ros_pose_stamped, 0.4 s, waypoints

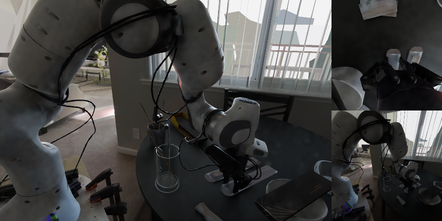R 566 -183 18, 0 0 -100, 11 99 0, 45. Camera 52 -504 562, 51 76 -39, 83 -56 1
pose: {position: {x: 0.5663, y: -0.1832, z: 0.0184}, orientation: {x: 0.057, y: 0.998, z: 0.001, w: 0.001}}
gripper: {position: 0.0454}

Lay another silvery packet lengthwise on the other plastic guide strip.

pose: {position: {x: 0.5644, y: -0.1827, z: 0.0175}, orientation: {x: 0.057, y: 0.998, z: 0.002, w: 0.001}}
gripper: {position: 0.0105}
